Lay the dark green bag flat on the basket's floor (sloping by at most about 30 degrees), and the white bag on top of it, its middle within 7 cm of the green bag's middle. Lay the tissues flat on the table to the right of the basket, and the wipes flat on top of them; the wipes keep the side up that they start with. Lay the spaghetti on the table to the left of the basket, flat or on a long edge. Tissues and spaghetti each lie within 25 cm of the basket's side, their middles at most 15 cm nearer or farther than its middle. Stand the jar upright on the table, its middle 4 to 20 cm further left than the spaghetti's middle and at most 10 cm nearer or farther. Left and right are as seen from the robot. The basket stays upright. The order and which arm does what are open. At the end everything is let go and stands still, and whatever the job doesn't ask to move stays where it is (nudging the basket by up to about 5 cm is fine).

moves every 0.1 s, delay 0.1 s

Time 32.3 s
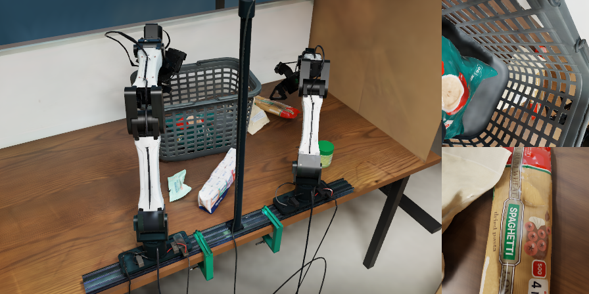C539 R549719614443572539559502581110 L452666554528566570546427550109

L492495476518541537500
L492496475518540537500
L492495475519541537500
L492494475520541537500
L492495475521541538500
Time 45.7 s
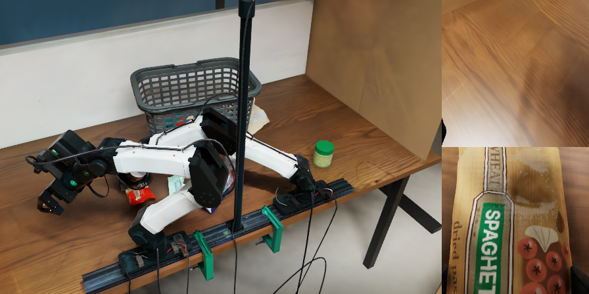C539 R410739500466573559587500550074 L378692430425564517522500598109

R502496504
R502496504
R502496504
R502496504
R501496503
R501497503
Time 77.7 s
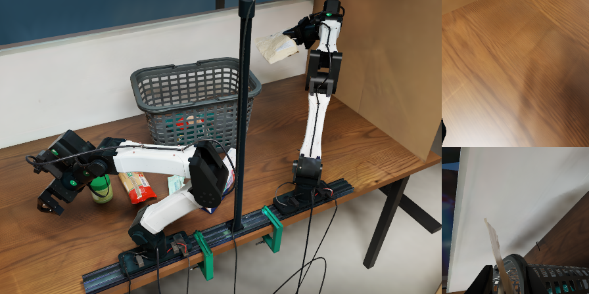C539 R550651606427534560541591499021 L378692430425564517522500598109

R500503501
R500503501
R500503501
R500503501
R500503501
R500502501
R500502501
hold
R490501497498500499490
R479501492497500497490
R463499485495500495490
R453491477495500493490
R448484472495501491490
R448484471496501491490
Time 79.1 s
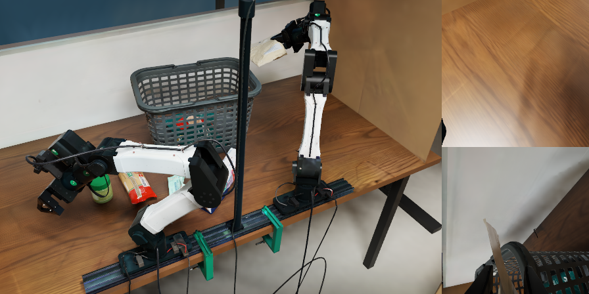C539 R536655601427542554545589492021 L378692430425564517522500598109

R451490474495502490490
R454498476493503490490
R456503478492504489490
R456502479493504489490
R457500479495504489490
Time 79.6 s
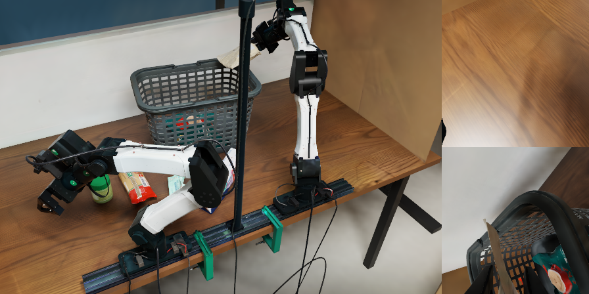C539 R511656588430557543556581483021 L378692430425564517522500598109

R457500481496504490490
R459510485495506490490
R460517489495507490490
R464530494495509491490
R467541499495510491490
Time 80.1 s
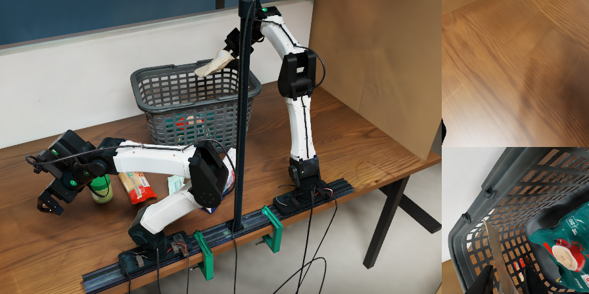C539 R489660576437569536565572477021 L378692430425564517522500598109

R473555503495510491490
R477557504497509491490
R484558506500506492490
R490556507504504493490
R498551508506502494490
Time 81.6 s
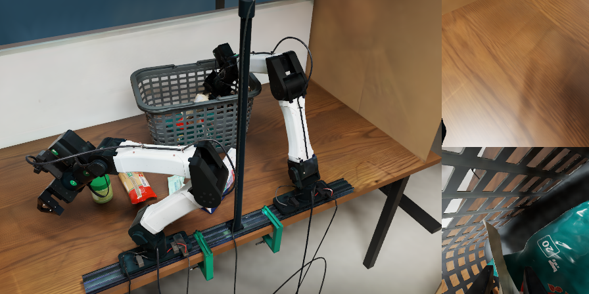C539 R474701575446575538571565474020 L378692430425564517522500598109

R504498503503500498490
R504498503503500498490
R504499503503500498490
R503499503
R503500503
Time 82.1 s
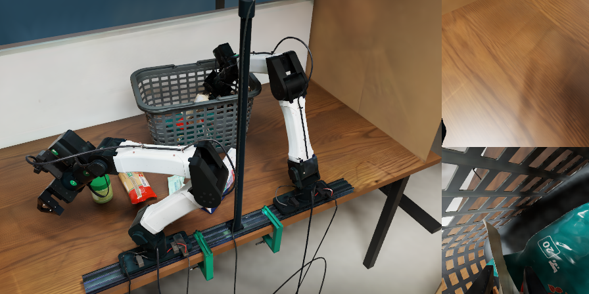C539 R474701575445574539572565476020 L378692430425564517522500598109

R503500503
R503500503
R503500503
R502500502
R501501501
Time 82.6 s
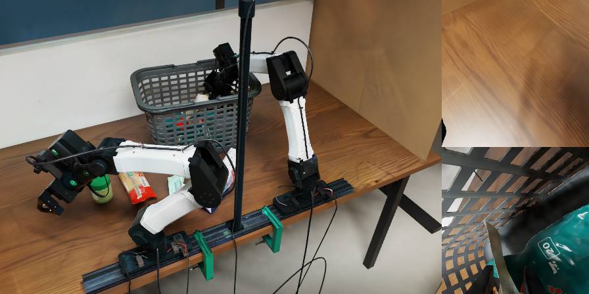C539 R474700576446574539572565477020 L378692430425564517522500598109

R501501501
hold
hold
hold
R500501500499501500540
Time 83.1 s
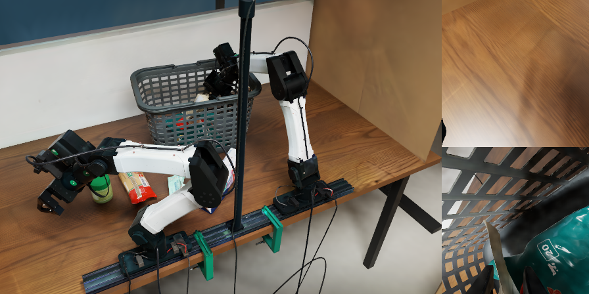C539 R475700576446574540572565477020 L378692430425564517522500598109

R500501500499500500540
R499500499499500501540
R497500497499499502540
R497500497498499502540
R497499498498499502526
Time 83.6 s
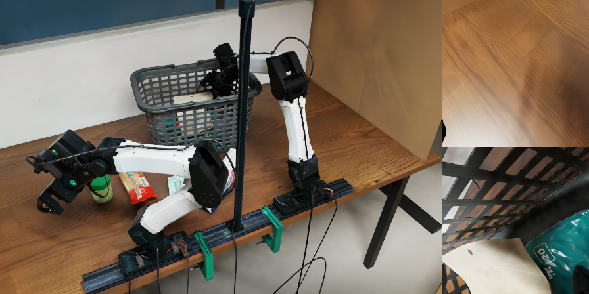C539 R476701576448575541573564476100 L378692430425564517522500598109

R497498499499499502510
R497498498
R497498499
R498498499
hold
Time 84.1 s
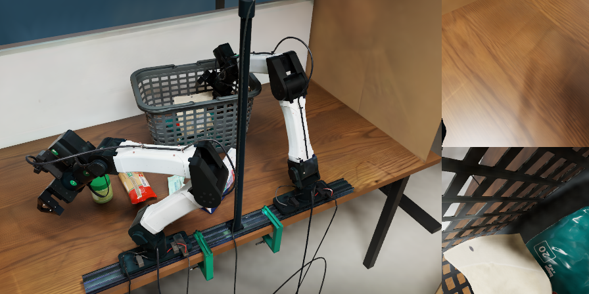C539 R475701576447575540573564476109 L378692430425564517522500598109

hold
hold
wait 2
R503492498
R507485496
R510477493
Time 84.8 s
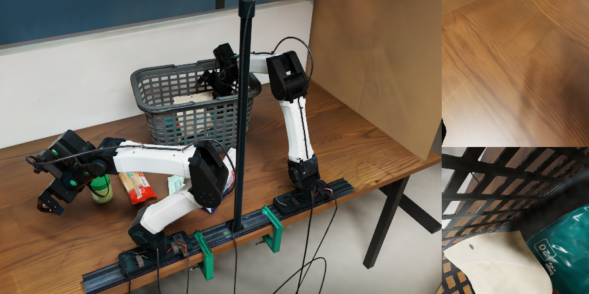C539 R475701575447575539573564475109 L378692430425564517522500598109

R510470493
R510468495503500501500
R510470497503500500500
R506467496505501497500
R503463493507501495500
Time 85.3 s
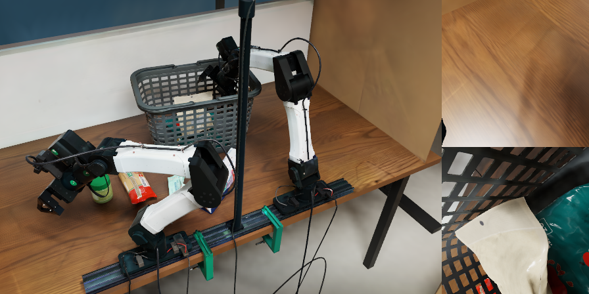C539 R479693571448576538573563474109 L378692430425564517522500598109

R501451487512500491500
R499442480516498487500
R500437469519496484500
R505437463521495483500
R513444453521496482500
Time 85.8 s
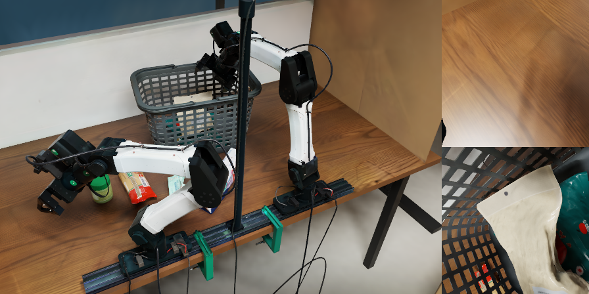C539 R478672557457579544583554485109 L378692430425564517522500598109

R517449447521496481500
R520462445518498482500
R520471448515500484500
R520486454511503487500
R518496458508506490500
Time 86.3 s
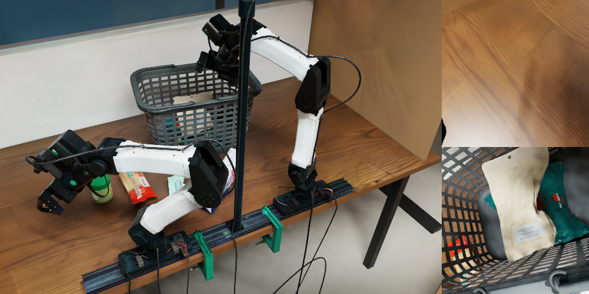C539 R483659531467578553592538502109 L378692430425564517522500598109

R516512458504509492500
R516527457500511492500
R513542458496513492500
R511551460494515493500
R509562464491518493500
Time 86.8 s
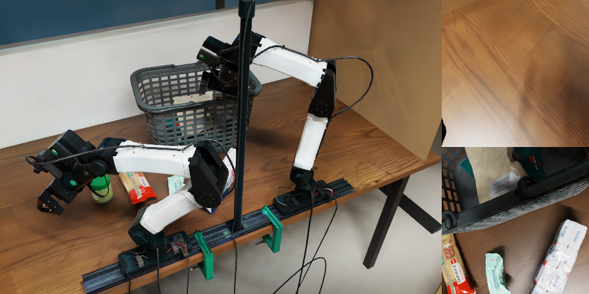C539 R488666509477583551596527498109 L378692430425564517522500598109

R508569466489521492500
R506574470487523491500
R502579471484523490500
R500576476484521490500
R502568478484518490500
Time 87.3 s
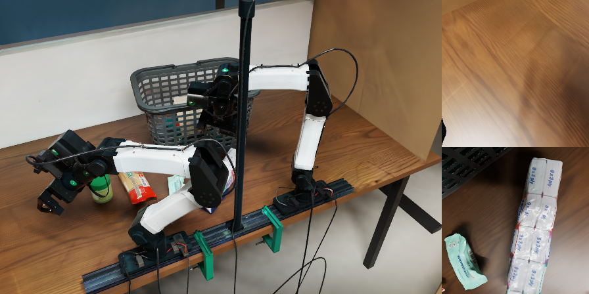C539 R490693496497592539595514473109 L378692430425564517522500598109

R503551482488514492500
R504540486491510492500
R504527492495506494500
R504519496497504495500
R504513498499502495500
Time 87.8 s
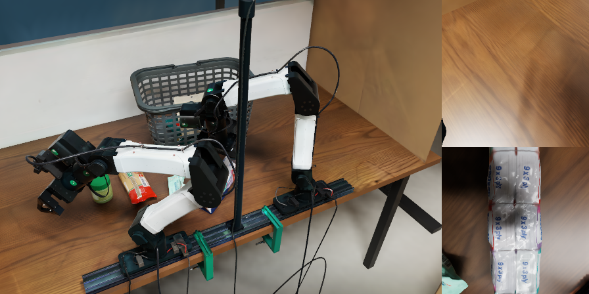C539 R490707490507597525591504458109 L378692430425564517522500598109

R504512500500501495500
R504512501501500495500
R504511501501500495500
R504509501501500496500
R502505501
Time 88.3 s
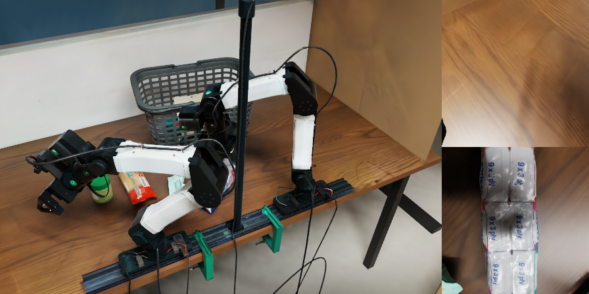C539 R491710489510597523590501457109 L378692430425564517522500598109

R501502501
hold
hold
hold
hold
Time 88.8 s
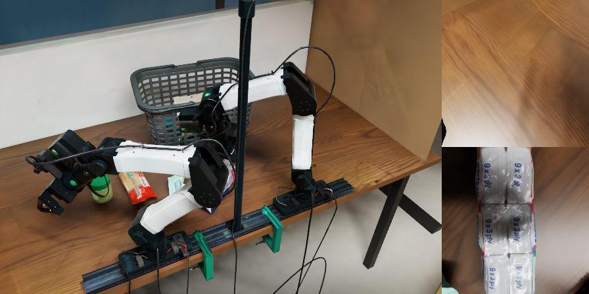C539 R491711489511596524590501457109 L378692430425564517522500598109

R499510503
R498520506
R501528508
R504530509
R505529509
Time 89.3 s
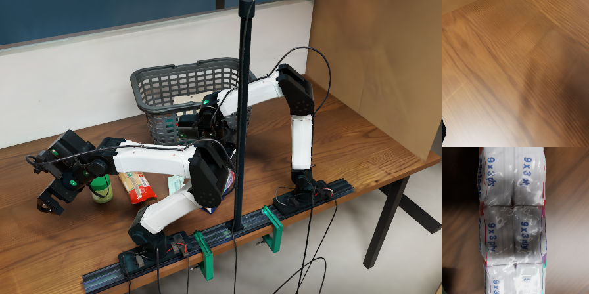C539 R489718490509596525590502457109 L378692430425564517522500598109

R506527509
R506526509
R507526509
R506524509
R506521508
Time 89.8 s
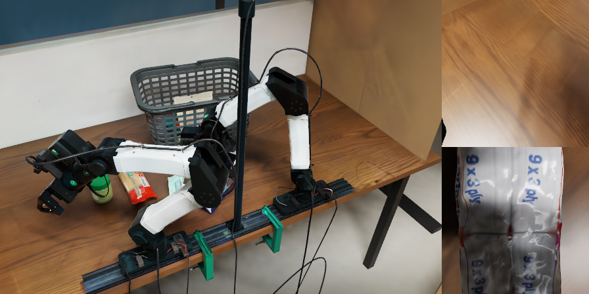C539 R490730492510596525590502457109 L378692430425564517522500598109

R505512506
R504504505
R502500505
R500499505
R500499504
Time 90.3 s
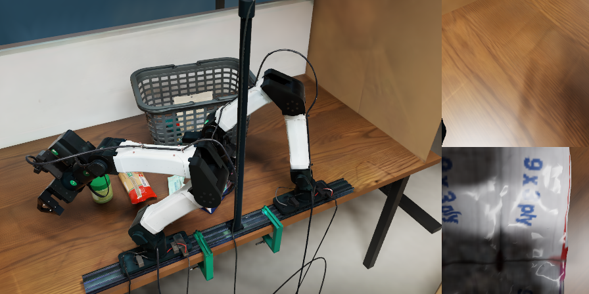C539 R492734493511596525590501457109 L378692430425564517522500598109

R501499504
R500499503
R500500502
hold
hold
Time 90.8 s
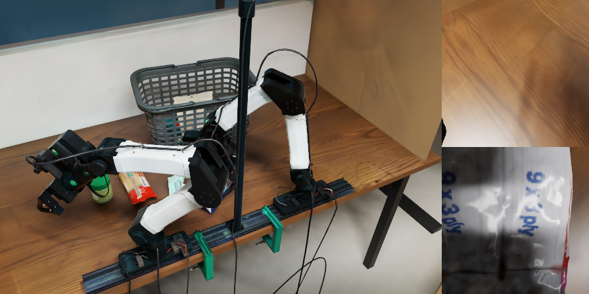C539 R492734494511596525590500457109 L378692430425564517522500598109

hold
R499499500500500500460
R499499500500500500460
R499499500500500500460
R499500500500500500460
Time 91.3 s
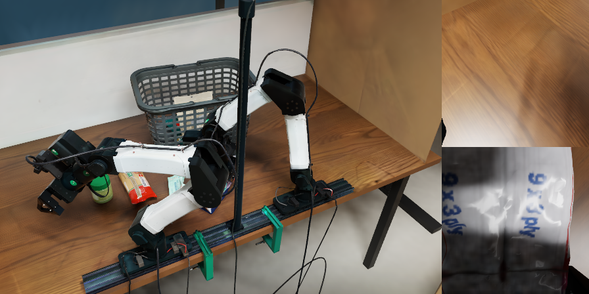C539 R492734494511596525590501457065 L378692430425564517522500598109

R499500500500500500460
R499499500500500500460
R499499500500500500460
R499499500500500501460
R498488500
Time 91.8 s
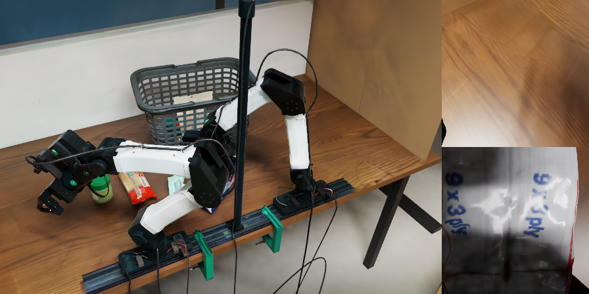C539 R492734494511596525591500457059 L378692430425564517522500598109

R499476500
R497466500
R491459501500500505490
R491462501501501506490
R494468500501502507490
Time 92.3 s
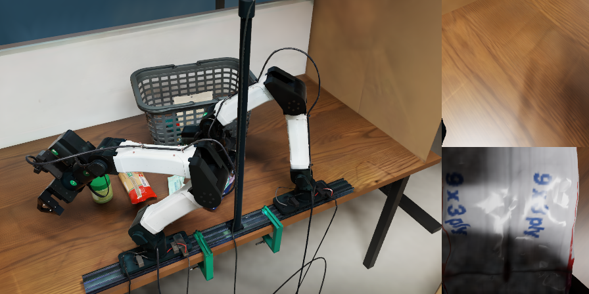C539 R493726494515596524590496457059 L378692430425564517522500598109

R507474498501506506490
R518474496501510505490
R537469501502515505490
R554468507501518504490
R569467514501517504490
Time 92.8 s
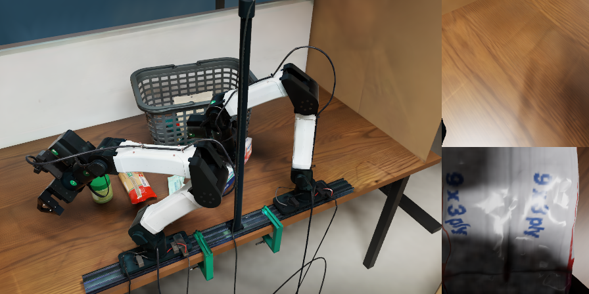C539 R501718495516596524586498450059 L378692430425564517522500598109

R573468517501513504490
R576473520501508503490
R576478522500503502490
R572487526
R567493527499494499490
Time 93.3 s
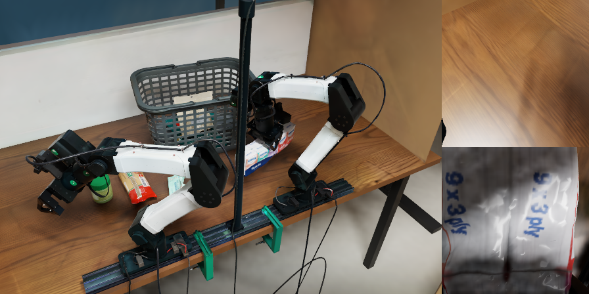C539 R535705506516596521570504428059 L378692430425564517522500598109

R558503533498487497490
R550509540498481498490
R541516548497471498490
R535521553495464498490
R521524561495455498490
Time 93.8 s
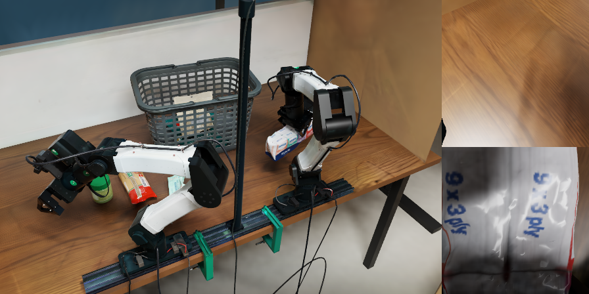C539 R557707525518595524573504432059 L378692430425564517522500598109

R511523567495450499490
R495515577499447501490
R485508584502447502490
R473505582503449503490
R466503580503452503490
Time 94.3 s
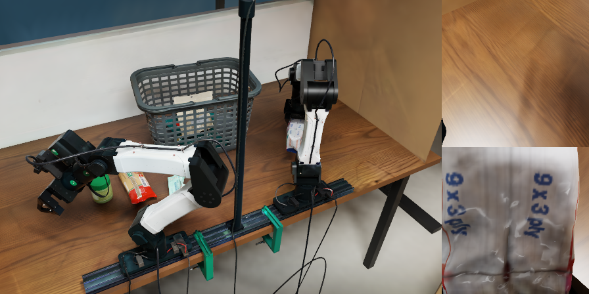C539 R562719555507597522598497480059 L378692430425564517522500598109

R463503568504459503490
R460504557504464504490
R466507538503473504490
R474509526503481504490
R481511514503488504490
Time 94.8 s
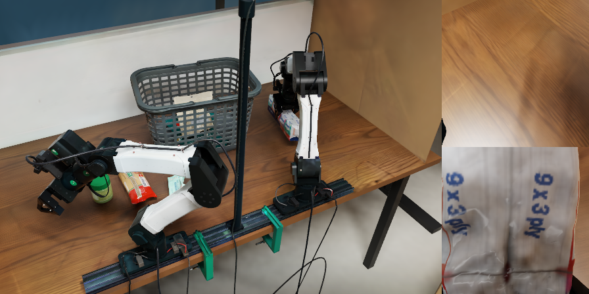C539 R553726578496598522597499523059 L378692430425564517522500598109

R485512510504492504490
R486512506504495504490
R487517500501496504490
R487515495499497504490
R487509495499497504490
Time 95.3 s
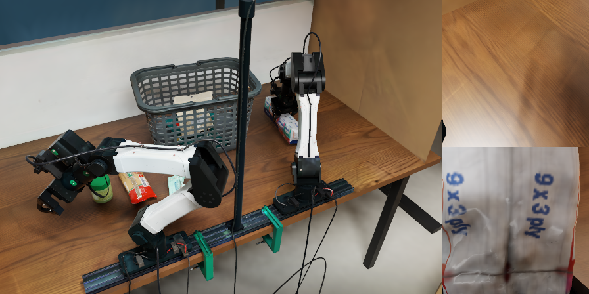C539 R552732582495597525596498528059 L378692430425564517522500598109

R487501497500497504490
R487498499501497504490
R487498499501497504490
R487498499501497504490
R489498499500497503490
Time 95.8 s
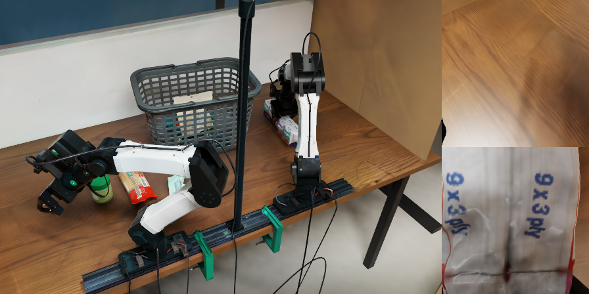C539 R550734581494597524596499529059 L378692430425564517522500598109

R493498500
R496497500
R499497501
R500497501
R500497501
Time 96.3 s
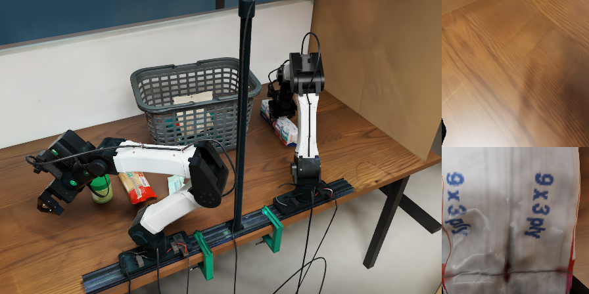C539 R548734581491597523595501531059 L378692430425564517522500598109

R500498501
R500498501
R500498501
R501498501
R501498501
R501498501
R501498501
R500498501501500500537
R500498501501500500537
R501498501501500500529
R500498501
R500498501
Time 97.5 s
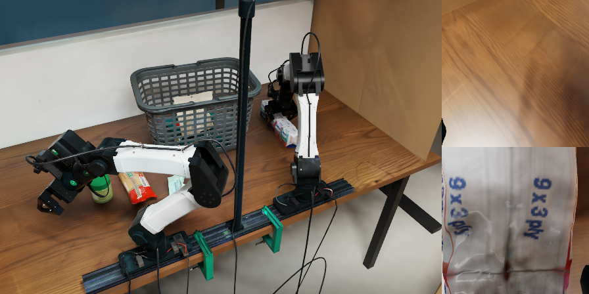C539 R548734580491597523595501531095 L378692430425564517522500598109

R500498501
R501498501
R501489500
R501480498
R501470498
R501465501
R502468502
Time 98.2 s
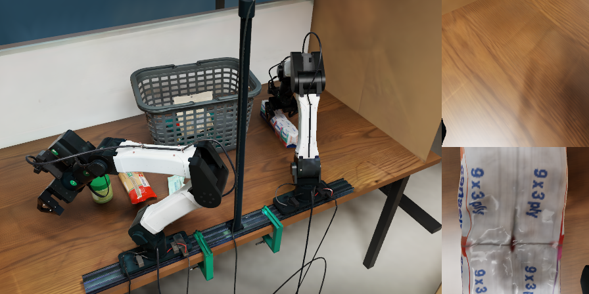C539 R548726579491597523595501531095 L378692430425564517522500598109

R503475500
R506482492500501501500
R508484486500502503500
R513486471501503505500
R518491456499505507500
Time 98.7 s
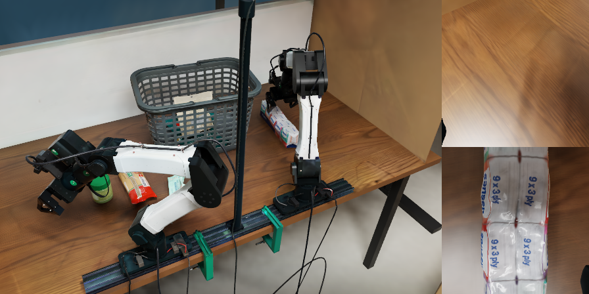C539 R549715576489596527595502531095 L378692430425564517522500598109

R518498443499507507500
R514502439499507507500
R506507437499507506500
R500509441499508505500
R491513441498508504500
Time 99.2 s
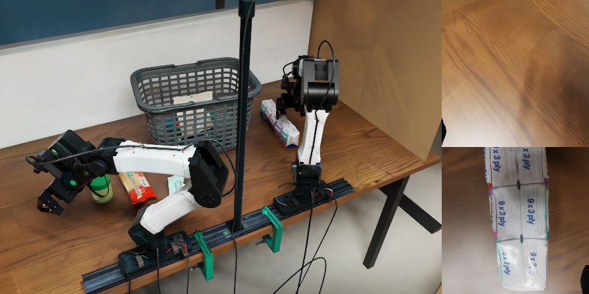C539 R554712555486594531597506525095 L378692430425564517522500598109

R484517440497510503500
R474521436495511503500
R466524434494511503500
R463526435492511502500
R462527437490511502500
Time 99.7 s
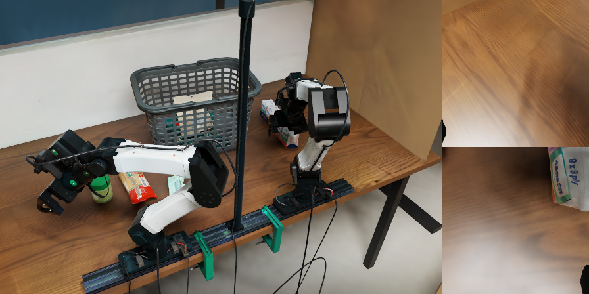C539 R541715527482593533597511522095 L378692430425564517522500598109

R461525445489510501500
R462522452489510499500
R456518457489509496500
R452516460490509494500
R446512466493510492500
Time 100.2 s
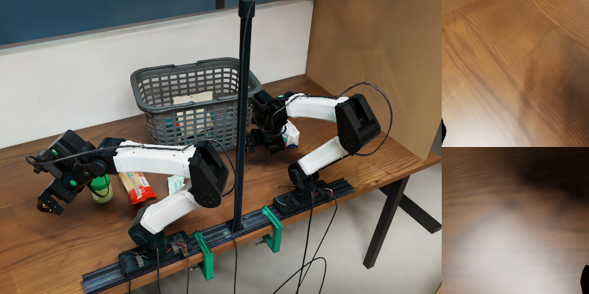C539 R520720506477595523595516528095 L378692430425564517522500598109

R439505474497511492500
R432502480501511493500
R429502483504511493500
R431503486506511493500
R434503489507511493500
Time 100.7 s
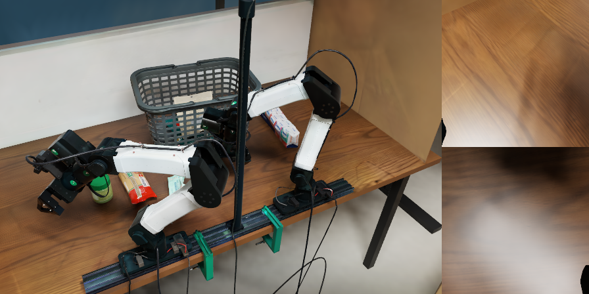C539 R491721492486598516595509529095 L378692430425564517522500598109

R438502494507510493500
R439502497507509494500
R445501501507508496500
R451502503506506497500
R465504505505505497500
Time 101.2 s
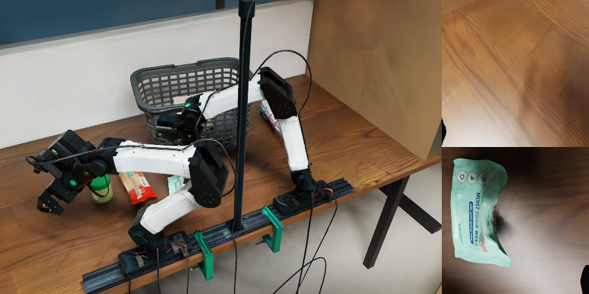C539 R461717486490597521597505523095 L378692430425564517522500598109

R474506506505504496500
R489510505504504495500
R496513505504503496500
R502515505504503495500
R503515505503502495500
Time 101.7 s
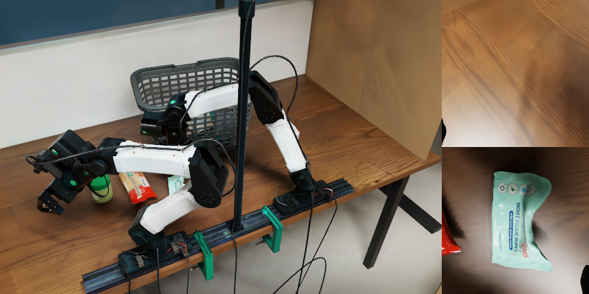C539 R454715486489597523597506522095 L378692430425564517522500598109

R504515505503502494500
R504515505503502494500
R502513504503502496500
R501507503502501498500
R501501502
